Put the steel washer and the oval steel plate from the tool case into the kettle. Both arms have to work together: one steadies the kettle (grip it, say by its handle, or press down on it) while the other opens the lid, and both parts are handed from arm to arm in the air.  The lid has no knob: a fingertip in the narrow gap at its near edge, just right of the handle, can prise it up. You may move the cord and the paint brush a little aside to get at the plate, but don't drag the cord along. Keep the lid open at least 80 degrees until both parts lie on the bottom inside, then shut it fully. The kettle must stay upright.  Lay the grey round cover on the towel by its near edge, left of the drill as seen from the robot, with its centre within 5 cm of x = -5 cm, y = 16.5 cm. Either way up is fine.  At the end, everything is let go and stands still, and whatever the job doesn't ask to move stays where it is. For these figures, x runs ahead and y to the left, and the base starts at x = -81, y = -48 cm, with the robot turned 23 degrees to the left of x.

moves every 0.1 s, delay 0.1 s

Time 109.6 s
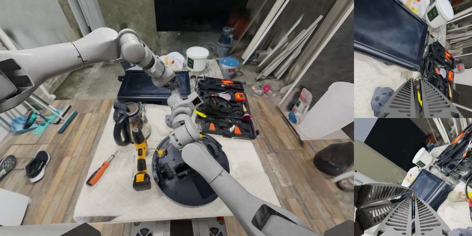C548 R502617401492526596557580483004e552602245 L503616408543580542580445523017e409529310 E500550

R502501502
R502501502
R502500502
R501500501
R501501501
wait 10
L501501499499501500514
hold
L501501499500500501496
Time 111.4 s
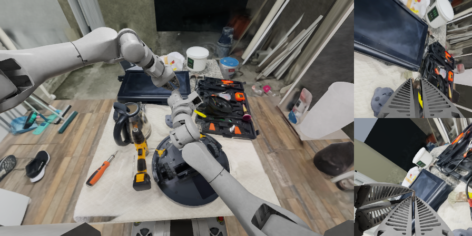C548 R502617402492526596557580483004e552602246 L503616408543580541580445523028e409529311 E500550

L501501499500500500488
L500501501500500500493
hold
hold
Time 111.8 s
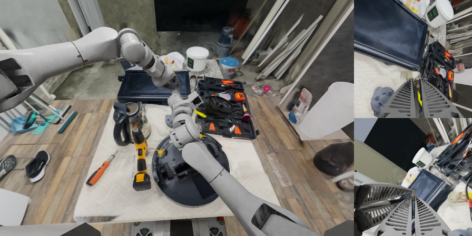C548 R502617402492526596557580483004e552602246 L503616408543580541580445523017e409529311 E500550

hold
L500500500500500500507
L499499501500500500507
L496496503500500500510
L494492505500500500506
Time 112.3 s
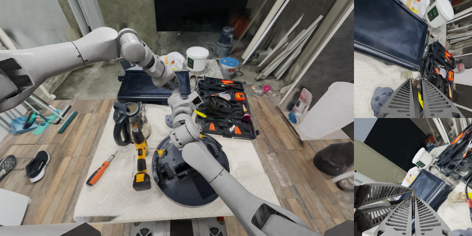C548 R502617402493526596557580483004e552602246 L503616408543580541580445523025e409528311 E500550

L489483506e497485500
L484477506e495481498
L480465507
L479460503
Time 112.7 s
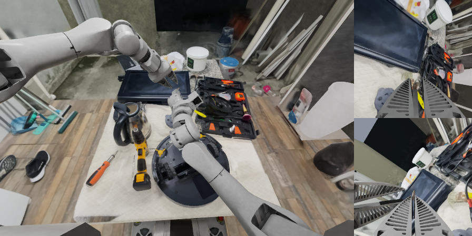C548 R502617402493526596557580483004e552602246 L498608409543580541580445523027e407523309 E500550

L475459502503502502500
L473460502505505504500
L467464506509508506500
L462468511512510508500
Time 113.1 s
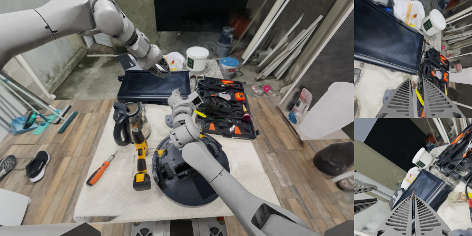C548 R502617402493526596557580483004e552602246 L488593410542579544584448514027e402516305 E500550

R498498501499497500496 L457474515514513510500
R496495501498495499496 L456477517516515511500
R494491503497490497496 L454478514516515512500
R490488503496487497496 L453478510515514512500
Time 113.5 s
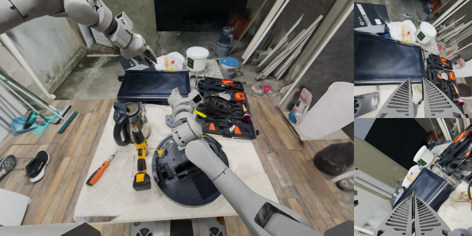C548 R500615402486528595558580485004e556603249 L471583417540575553591461486027e396511299 E500550

R487482504495483495496e521499523 L450476502514513512500
R484479505494480494496e521496532 L448476495514512513500
R482477504494478494496 L446475488513510513500
R483477504494478494497 L446475484512509512500
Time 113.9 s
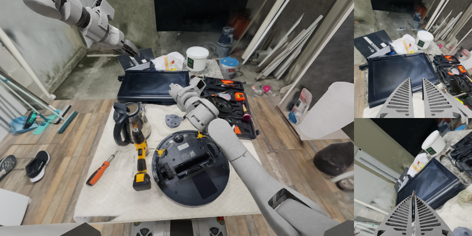C548 R494608403464538585565576494004e564601260 L451573416537570561592483464027e389508288 E500550

R484477502494480493497 L453478485510508510500
R484478499494481492497 L460482486508506509500
R482480491494484492497 L478490492504503505500
R481482485493486491497 L492495497
